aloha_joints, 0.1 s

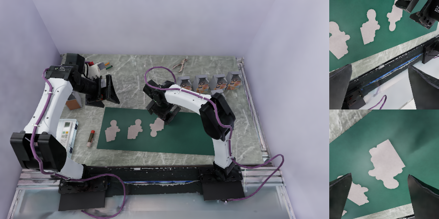R joints 43 116 87 -57 11 84, 288 -40 58, 18 -9 -98, -66 -75 -5, 85. L joints -7 88 85 -68 33 -7, 283 176 229, 21 -57 -79, -16 -82 55, 87. Camera -160 24 952, 48 -9 -87, -8 -100 6
[-0.116, 1.537, 1.489, -1.192, 0.572, -0.125, 0.99, 0.743, 2.018, 1.518, -1.000, 0.196, 1.464, 0.97]

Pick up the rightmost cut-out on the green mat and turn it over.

[-0.116, 1.537, 1.489, -1.192, 0.572, -0.125, 1.00, 0.767, 2.052, 1.494, -1.014, 0.142, 1.617, 0.97]
